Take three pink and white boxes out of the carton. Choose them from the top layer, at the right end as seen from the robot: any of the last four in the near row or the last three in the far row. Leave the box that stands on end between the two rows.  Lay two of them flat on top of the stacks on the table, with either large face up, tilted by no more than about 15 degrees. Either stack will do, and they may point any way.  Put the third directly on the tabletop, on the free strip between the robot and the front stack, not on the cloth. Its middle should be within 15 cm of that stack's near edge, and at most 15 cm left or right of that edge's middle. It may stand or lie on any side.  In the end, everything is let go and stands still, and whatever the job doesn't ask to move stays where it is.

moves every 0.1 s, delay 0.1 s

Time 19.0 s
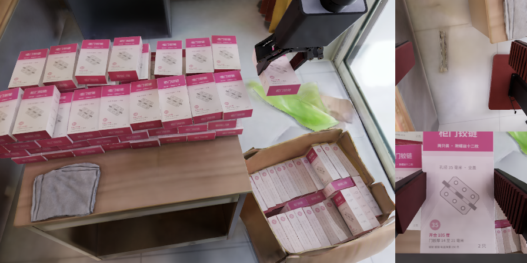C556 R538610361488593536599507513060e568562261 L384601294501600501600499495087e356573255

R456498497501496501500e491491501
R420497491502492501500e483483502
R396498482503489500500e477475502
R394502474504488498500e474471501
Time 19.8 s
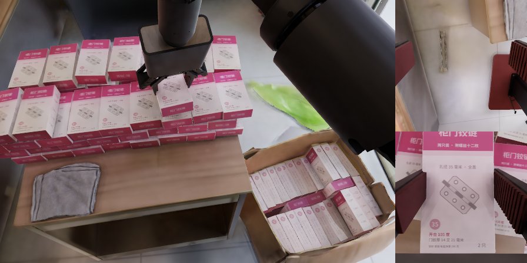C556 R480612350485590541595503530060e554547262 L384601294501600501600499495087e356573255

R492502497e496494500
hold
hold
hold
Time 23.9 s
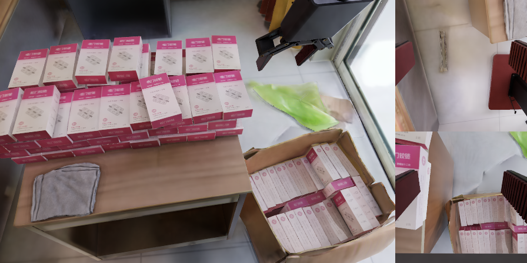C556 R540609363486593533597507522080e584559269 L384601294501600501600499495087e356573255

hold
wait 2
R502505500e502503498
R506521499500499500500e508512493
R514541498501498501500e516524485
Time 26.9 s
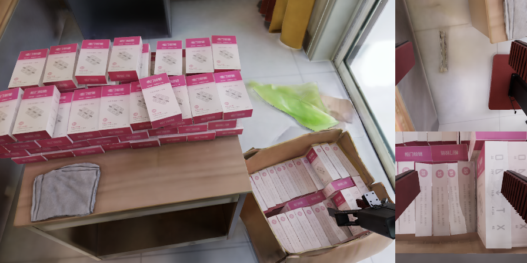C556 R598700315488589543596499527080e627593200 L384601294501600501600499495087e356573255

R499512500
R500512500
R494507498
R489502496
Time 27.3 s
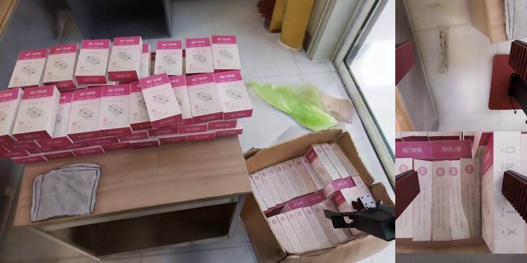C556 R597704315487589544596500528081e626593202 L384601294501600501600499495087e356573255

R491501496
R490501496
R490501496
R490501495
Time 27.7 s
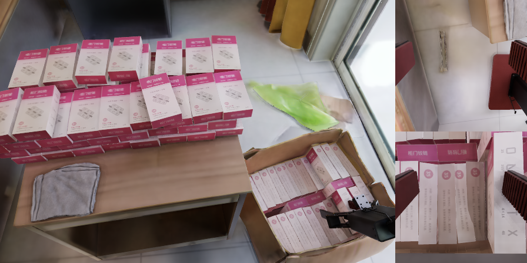C556 R594704315488589544596499529081e623594201 L384601294501600501600499495087e356573255

R493501496
R494501496
R494501496
R493501496
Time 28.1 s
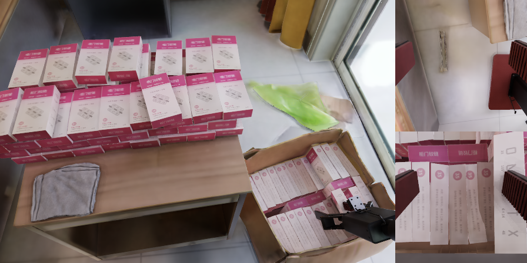C556 R590704314487589544596500528081e621595200 L384601294501600501600499495087e356573255

R494501497
R495501497
R497501498
R497495499
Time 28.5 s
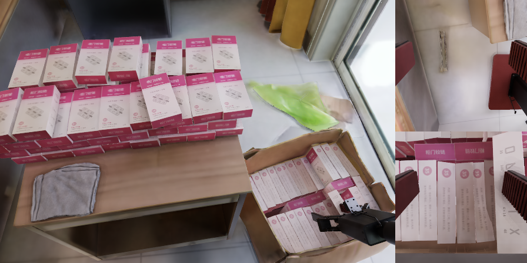C556 R588705313487589544596500528081e620595200 L384601294501600501600499495087e356573255

R496489498
R496486498
R497491499
R499497500
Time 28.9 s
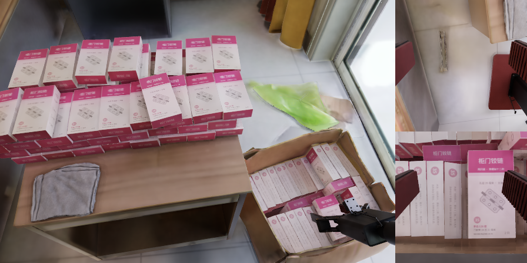C556 R586701312487589543596500529081e620595198 L384601294501600501600499495087e356573255

hold
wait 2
R505504501
R509507503
R511509503
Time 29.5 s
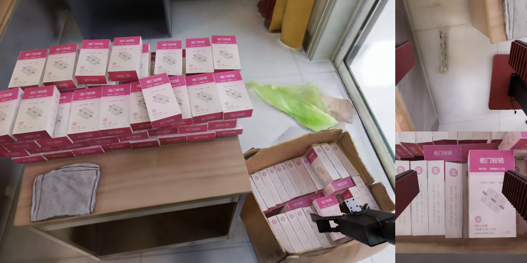C556 R587702311487589543596501529081e620595198 L384601294501600501600499495087e356573255

R512509503
R507505502
R506505503
R508507504
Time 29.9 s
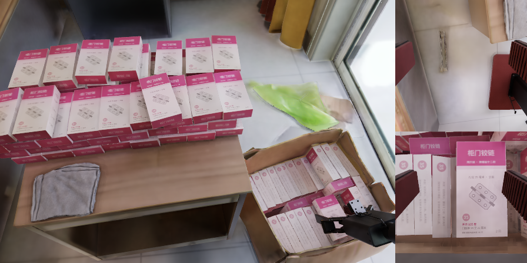C556 R591705312487589543596501528081e622594200 L384601294501600501600499495087e356573255

R511509503
R511509503
R507505502
R504507502
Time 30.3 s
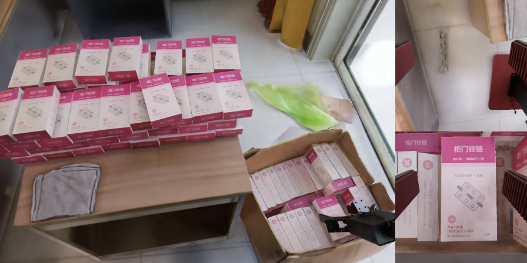C556 R595708313487589543596501528081e623594202 L384601294501600501600499495087e356573255

R504511502
R504509501
R502509501
R500511501
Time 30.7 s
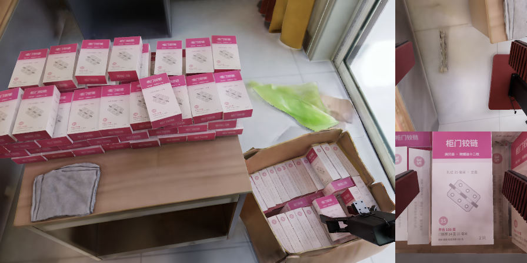C556 R596712313487589543596500528081e624594204 L384601294501600501600499495087e356573255

R500512500
R499512500
R499507500500500500495
R499502500500500500495
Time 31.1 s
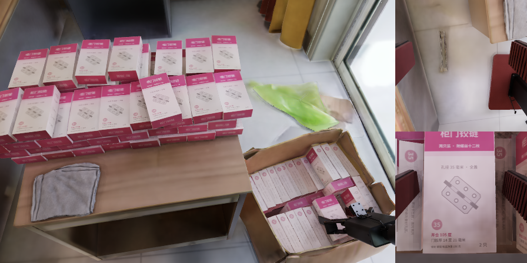C556 R597717314487589543596500528081e623594206 L384601294501600501600499495087e356573255

R500500500500500500492
R500500500500500500492
R499500500500500500492
R500500500500500500492
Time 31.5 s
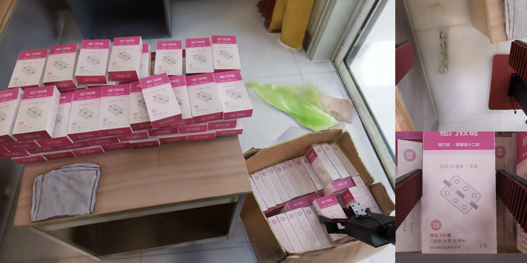C556 R597717314487589543596500528069e623594206 L384601294501600501600499495087e356573255

R500500500500500500492
R500500500500500500492
R500500500500500500492
R500500500500500500492
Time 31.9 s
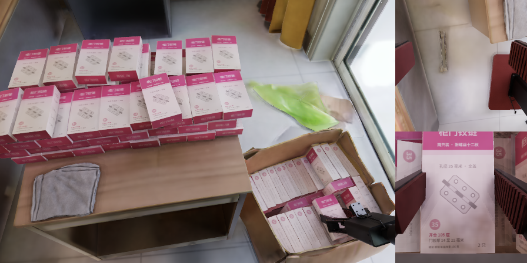C556 R597717314487589543596500528061e623594206 L384601294501600501600499495087e356573255

R500500500500500500495
R500500500500500500495
R499494500500500500506
R499488499
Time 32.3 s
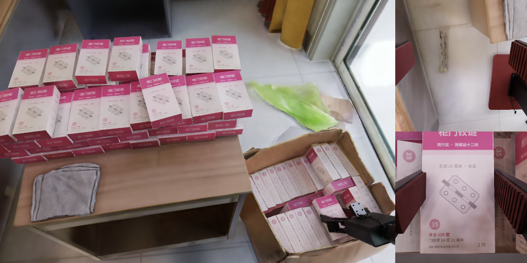C556 R597716314487589543596500528060e623594206 L384601294501600501600499495087e356573255

R498486499
R499486499
R499486499
R499486499
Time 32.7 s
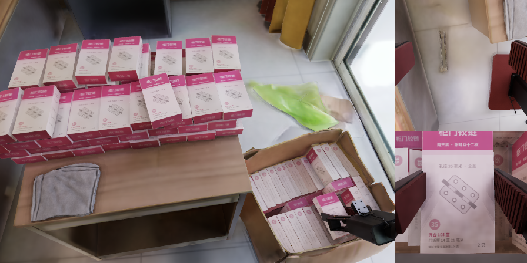C556 R596711314487589543596500528060e624594203 L384601294501600501600499495087e356573255

R499490499
R499490499
R499487499
R499485499
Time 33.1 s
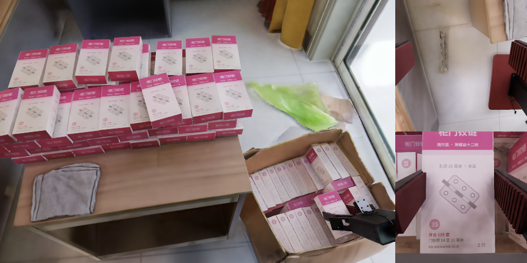C556 R595706313487590543596500528060e625594201 L384601294501600501600499495087e356573255

R499486499
R499486499
R499486499
R499490500
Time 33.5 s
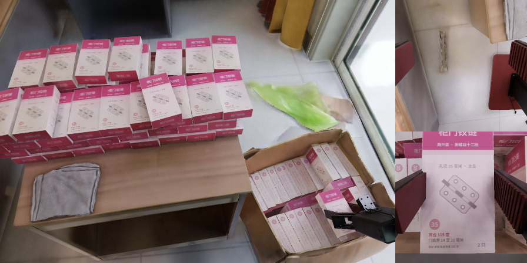C556 R594700313487589543596501528060e626593199 L384601294501600501600499495087e356573255

R499495500
hold
hold
hold
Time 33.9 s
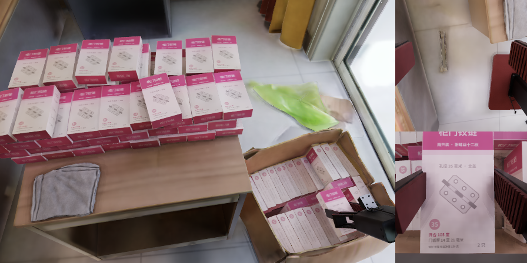C556 R594698312487589543596501529060e626593198 L384601294501600501600499495087e356573255

hold
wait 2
R495496506e497501504
R481485520500499501500e489503516
R463468537e479504531
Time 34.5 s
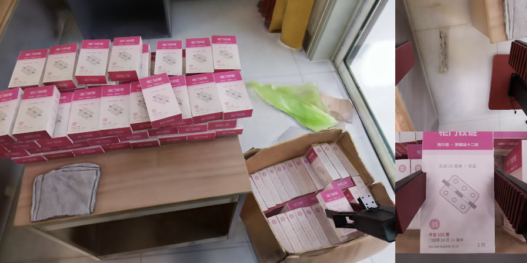C556 R593697313487590542596500529060e624594201 L384601294501600501600499495087e356573255

R447449552501498502500e469503545
R438431560502498502500e460499555
R434415562e453492561
R434403558502500501500e448484564
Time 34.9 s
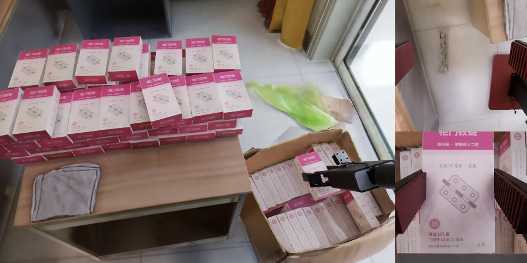C556 R573675335485589542595502530060e612593220 L384601294501600501600499495087e356573255

R438396549502501502500e447476561
R443393539502502502500e448470556
R453400526502503501500e453467547
R462411517502503501500e460467537
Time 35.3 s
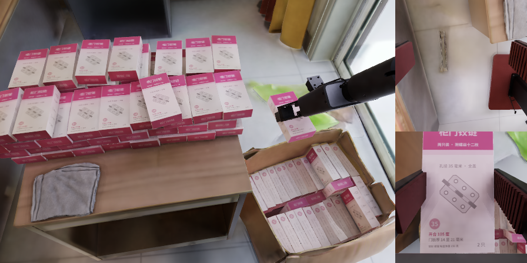C556 R550634354485588544596503527060e593584244 L384601294501600501600499495087e356573255

R474433508501502501500e470473526
R484458503e482483515
R493482502e493493506
R498496501
